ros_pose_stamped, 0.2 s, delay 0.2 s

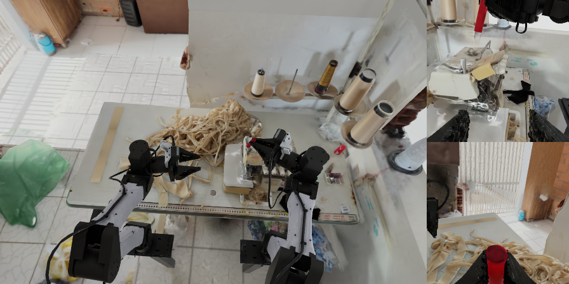R 278 -135 329, 47 88 1, 88 -47 8, 13. L 229 46 255, 14 -99 -3, -99 -14 6, 45. Camera -136 -28 1000, 52 3 -86, 7 -100 1
right_pose: {position: {x: 0.2776, y: -0.1348, z: 0.3286}, orientation: {x: -0.587, y: -0.387, z: -0.624, w: 0.342}}
right_gripper: {position: 0.0131}
left_pose: {position: {x: 0.2291, y: 0.0463, z: 0.2552}, orientation: {x: 0.556, y: -0.453, z: 0.513, w: 0.472}}
left_gripper: {position: 0.0447}

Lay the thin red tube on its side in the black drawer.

right_pose: {position: {x: 0.2545, y: -0.0790, z: 0.3173}, orientation: {x: -0.568, y: -0.420, z: -0.571, w: 0.419}}
right_gripper: {position: 0.0068}
left_pose: {position: {x: 0.2317, y: 0.0286, z: 0.2689}, orientation: {x: 0.521, y: -0.478, z: 0.514, w: 0.485}}
left_gripper: {position: 0.0453}
